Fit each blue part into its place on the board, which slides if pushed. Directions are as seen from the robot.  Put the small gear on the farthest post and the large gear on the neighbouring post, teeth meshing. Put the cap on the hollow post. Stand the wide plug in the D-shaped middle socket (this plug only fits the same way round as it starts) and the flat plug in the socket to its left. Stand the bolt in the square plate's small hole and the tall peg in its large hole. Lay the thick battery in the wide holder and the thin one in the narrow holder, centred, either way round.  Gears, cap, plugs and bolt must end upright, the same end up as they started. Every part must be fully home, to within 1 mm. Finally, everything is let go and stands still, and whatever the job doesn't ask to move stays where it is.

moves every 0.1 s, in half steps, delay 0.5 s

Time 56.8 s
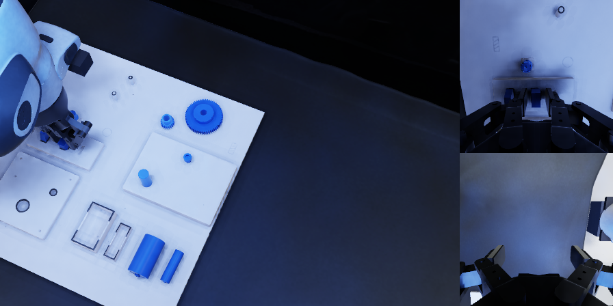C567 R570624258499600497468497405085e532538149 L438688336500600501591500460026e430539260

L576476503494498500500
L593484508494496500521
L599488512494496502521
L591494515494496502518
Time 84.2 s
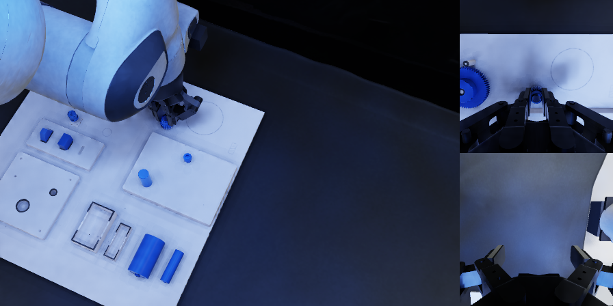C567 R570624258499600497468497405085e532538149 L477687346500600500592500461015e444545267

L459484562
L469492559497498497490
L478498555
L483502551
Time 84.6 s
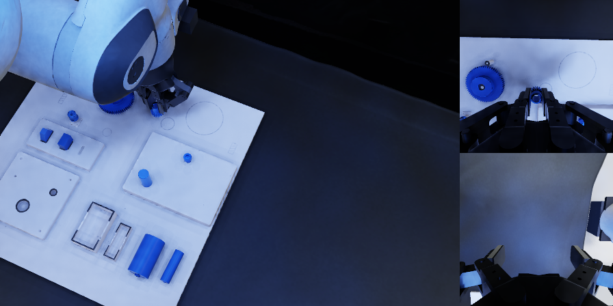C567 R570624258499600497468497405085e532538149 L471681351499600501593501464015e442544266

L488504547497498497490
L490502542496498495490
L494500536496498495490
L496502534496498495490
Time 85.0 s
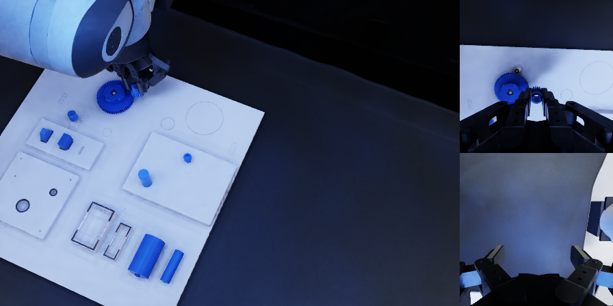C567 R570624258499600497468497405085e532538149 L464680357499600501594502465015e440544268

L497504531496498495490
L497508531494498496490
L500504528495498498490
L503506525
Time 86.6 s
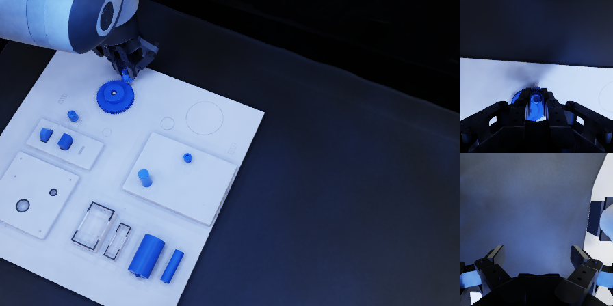C567 R570624258499600497468497405085e532538149 L461683365499600500595501467015e440549274

L503498497
hold
hold
hold
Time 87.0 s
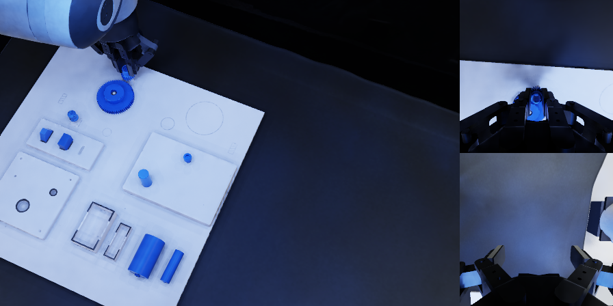C567 R570624258499600497468497405085e532538149 L461683365499600499594500467015e440549275

hold
hold
hold
hold
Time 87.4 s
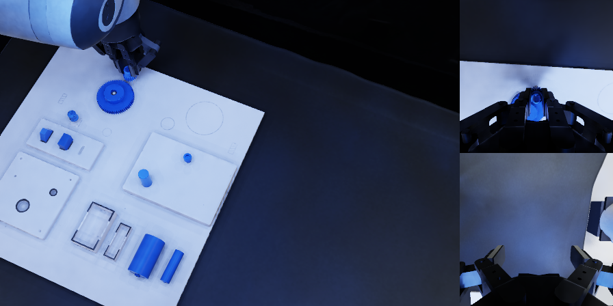C567 R570624258499600497468497405085e532538149 L461683365500600499594500467015e440549275

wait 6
L500500500
L500504500
L500506500
L500510500
L500512500
L499512503
L499514503
L500514504
L500516504
L500516504
L500516506
L500516506
L500514506
L501514508
L501514508
L501514508
L501510508
L500508506
L501506504
hold
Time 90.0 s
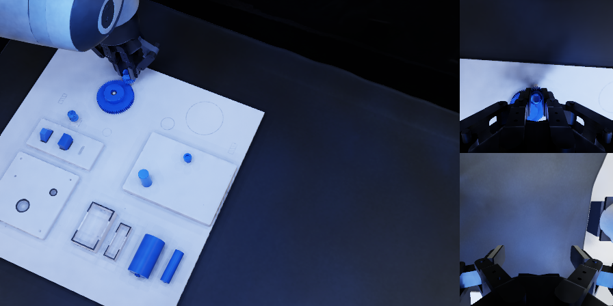C567 R570624258499600497468497405085e532538149 L461684365500600499594500467015e440550275

hold
L501496502
L501496502
L501496502
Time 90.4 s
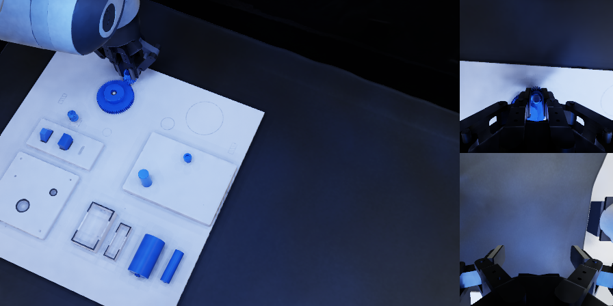C567 R570624258499600497468497405085e532538149 L461686365500600499594500467015e440550276

hold
hold
hold
L499502498
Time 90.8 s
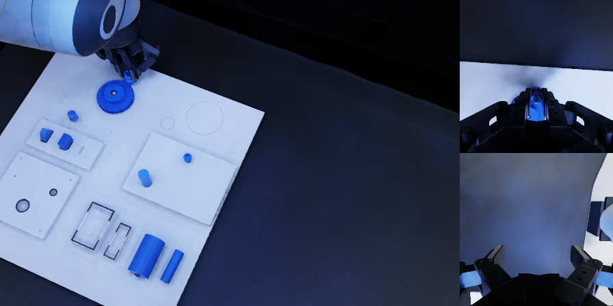C567 R570624258499600497468497405085e532538149 L461686365500600500594500467015e440550276

L501508497
L499512496
L498514494
L499516496
L499516498
L499516498
L499518498
L499520498
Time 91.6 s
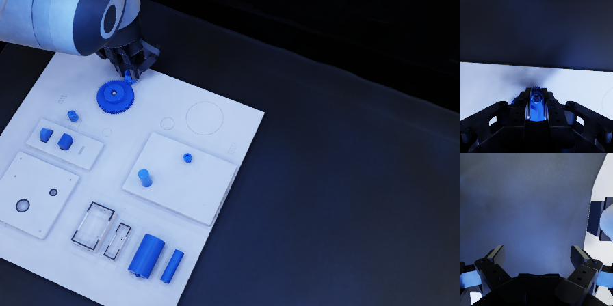C567 R570624258499600497468497405085e532538149 L461687365500600499594500467015e440551276

L499520498
L499518498
L499514498
L499510498
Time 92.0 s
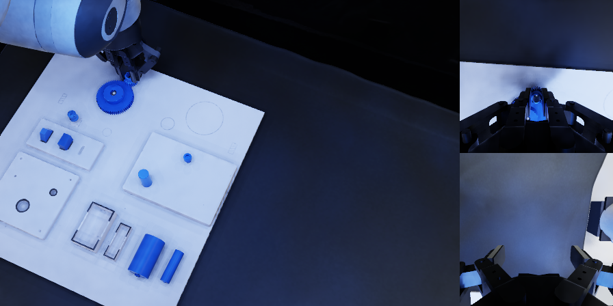C567 R570624258499600497468497405085e532538149 L461688365500600499595500467015e441552277

L499510498
L499510498
L499510498
L499510498
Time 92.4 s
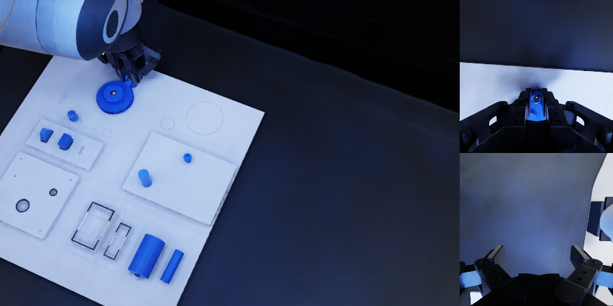C567 R570624258499600497468497405085e532538149 L461689365500600499595500467015e441552278

L499510498
L499506498502500499514
L499502498502500499514
L499500498502500499514
L499496498502502499507
L499476498
L499460498
L499452498
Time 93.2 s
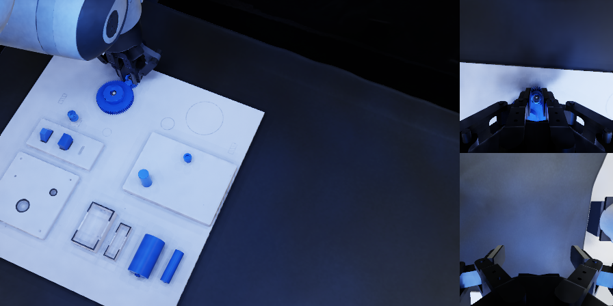C567 R570624258499600497468497405085e532538149 L461690365500600499595500468025e441552278

L499444496
L503438486
L507436474
L521444447498504501500
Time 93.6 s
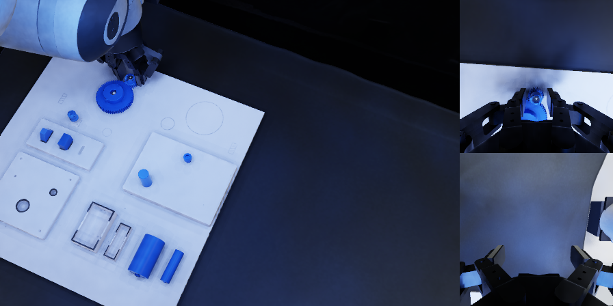C567 R570624258499600497468497405085e532538149 L461689366500600499595500468029e441552277

L536452425
L547464403496506501500
L554472394
L550474395
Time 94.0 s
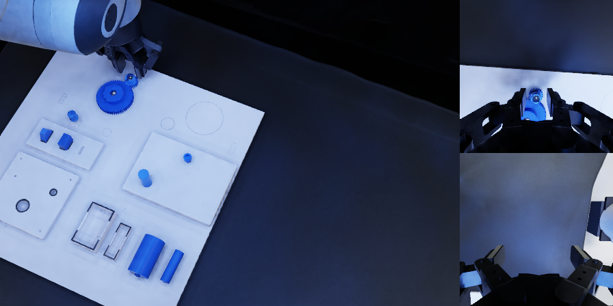C567 R570624258499600497468497405085e532538149 L462684367500600501595500467029e441550275

L547476399
L544476402503502503500
L537478411
L536478414
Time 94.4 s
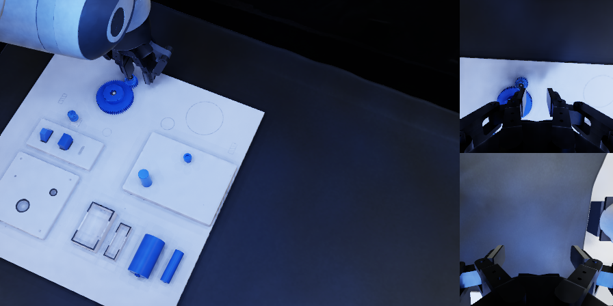C567 R570624258499600497468497405085e532538149 L469681358501600499594499465029e441546270

L532478420505504502500
L523478431505504502500
L518480440505504502500
L513482448505502502500
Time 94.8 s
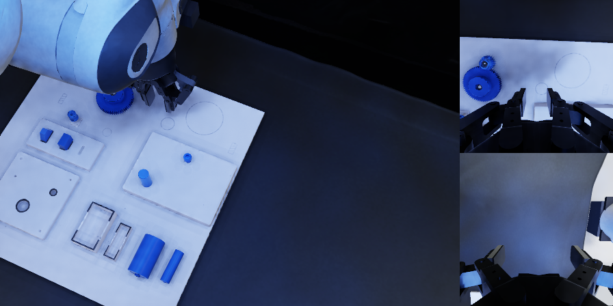C567 R570624258499600497468497405085e532538149 L478681344501600497593498464029e443543264

L509484456505502502500
L506484464505502502500
L503488469504504505500
L503490473504504505500
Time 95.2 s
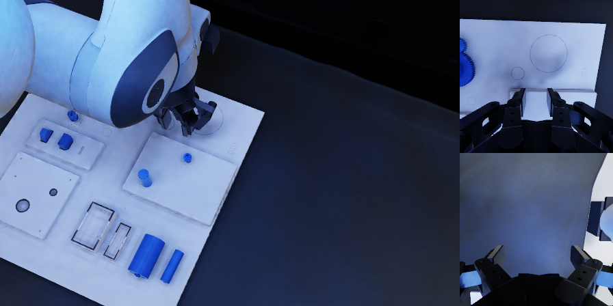C567 R570624258499600497468497405085e532538149 L483681336502600497593498463029e444541260

L501492474506504504500
L502494476505502502500
L499496479
L498498484
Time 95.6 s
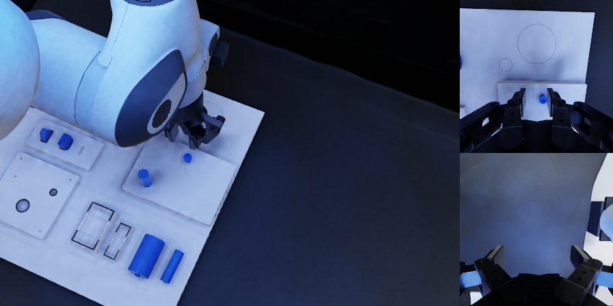C567 R570624258499600497468497405085e532538149 L486681331502600497593498462029e444540258

L495494487
L496494489
L496492491
L496492491
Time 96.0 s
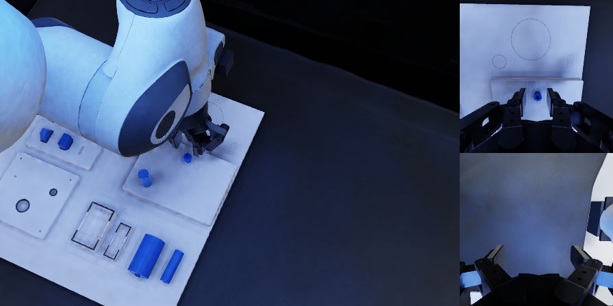C567 R570624258499600497468497405085e532538149 L487683329502600498592498462029e444540258

L497490493
L497490493
L497490493
L495490493
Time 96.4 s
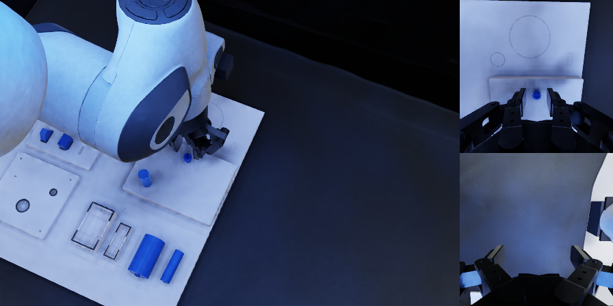C567 R570624258499600497468497405085e532538149 L487683329502600498592498462029e444540258

L494490496
L493492498
L494496500
L496500501
hold
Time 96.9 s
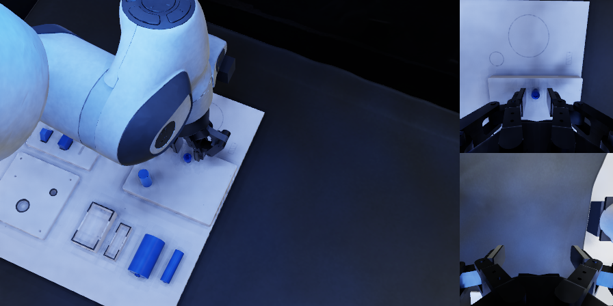C567 R570624258499600497468497405085e532538149 L487683328501600499592499461029e444539257

hold
hold
hold
hold
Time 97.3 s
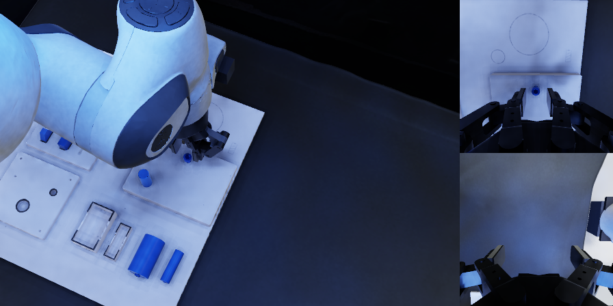C567 R570624258499600497468497405085e532538149 L486682328501600500592499461029e444539256

hold
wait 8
L501500504
L501498504
L501504504
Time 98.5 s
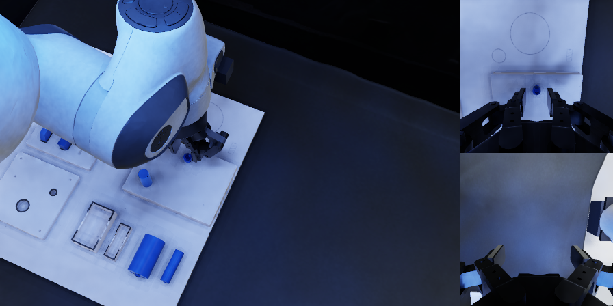C567 R570624258499600497468497405085e532538149 L486682328500600500592500461029e444539256

L501510504
L501518502
L503522501
L503522501
L503516501
L503514501
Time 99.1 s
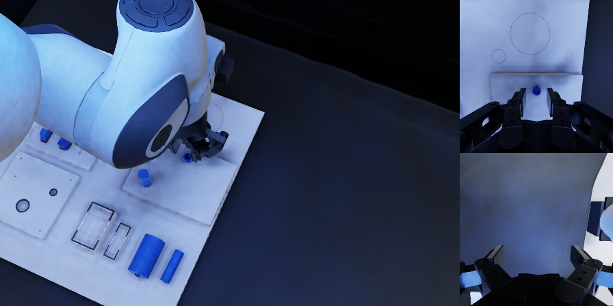C567 R570624258499600497468497405085e532538149 L486682328500600500592500461029e444539256

L501514502
L501512502
L501512502
L501508502
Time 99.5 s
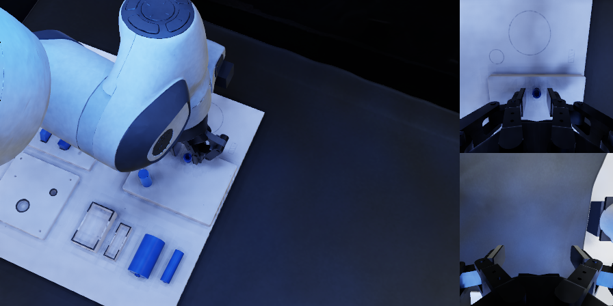C567 R570624258499600497468497405085e532538149 L486685328500600499592499461029e445540258

L501504502
hold
hold
hold
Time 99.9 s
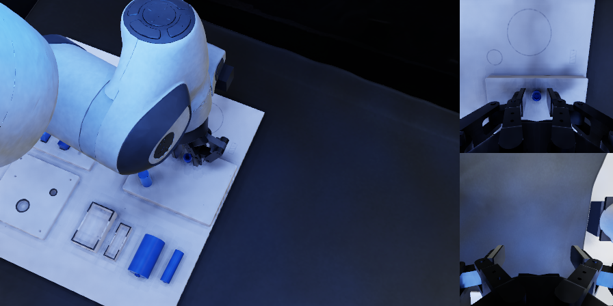C567 R570624258499600497468497405085e532538149 L486687328500600499592499461029e446541259

L500500500500502500471
L500500500500502500471
L500500500500502500475
L500500500500502500484
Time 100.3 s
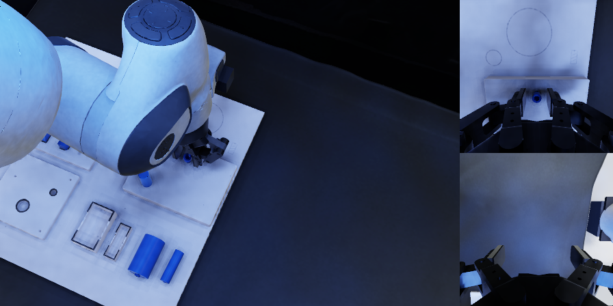C567 R570624258499600497468497405085e532538149 L487687328500600500592499461029e446541260

L499500498500500500488
L499500498500500500488
L499500498500500500488
hold
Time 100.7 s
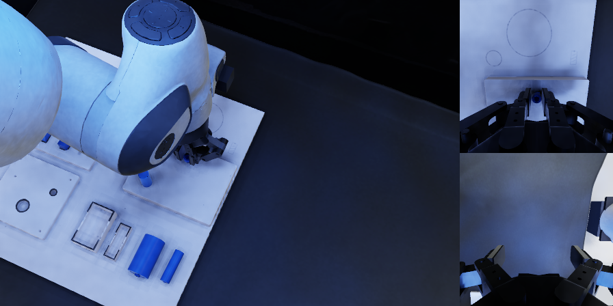C567 R570624258499600497468497405085e532538149 L487687328500600500592499461012e446541260

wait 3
L499502498
L499504498
L499504498
L499504498
L499504498
L499504498
L499504498
L499504498
L499504498
L499504498
L499488498
L499472498
L499464498
L499454498
L497440499
L497426497
L478412493
L462402489
L433418476
L410438466
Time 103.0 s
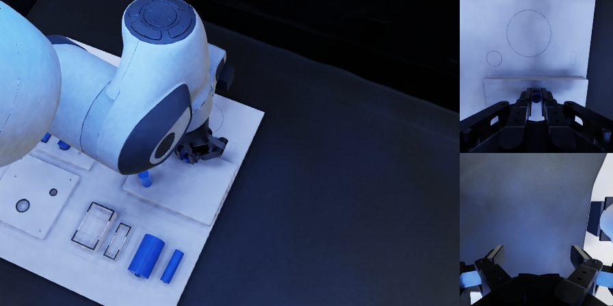C567 R570624258499600497468497405085e532538149 L487685328500600500592500461012e445540258

L403458459
L398472457
L398476457
L401478458
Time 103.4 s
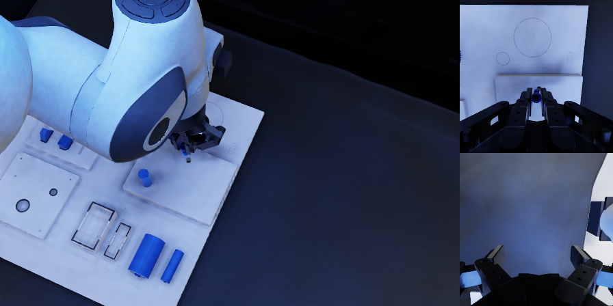C567 R570624258499600497468497405085e532538149 L483676329500600501592500461012e441537252

L402478460
L400478463
L403478464
L401478465
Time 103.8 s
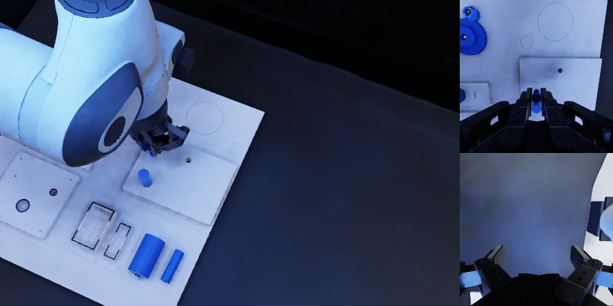C567 R570624258499600497468497405085e532538149 L471675325500600500592500461012e436534247

L401478465
L411480467
L418490469
L427500472
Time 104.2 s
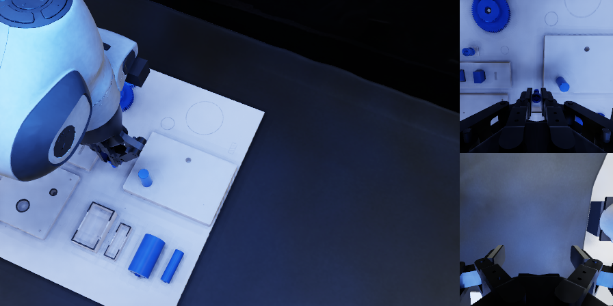C567 R570624258499600497468497405085e532538149 L455674321500600498592500461012e430532241

L442504477
L459514481
L474518486
L482522492
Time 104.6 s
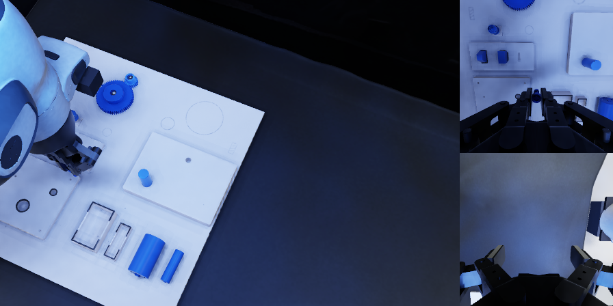C567 R570624258499600497468497405085e532538149 L442674317500600499592499462012e426531237

L485520495
L488520496
L491518499
L491518499
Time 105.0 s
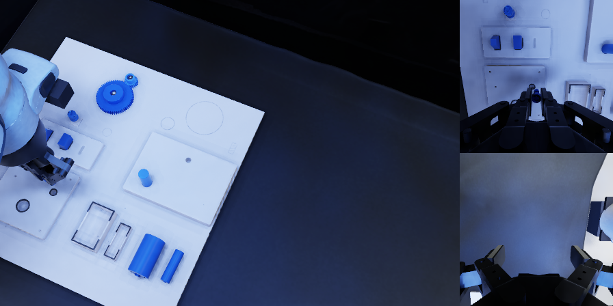C567 R570624258499600497468497405085e532538149 L436677315500600499592499461012e425531237

L494516500
L496514500
L496512500
L496508500
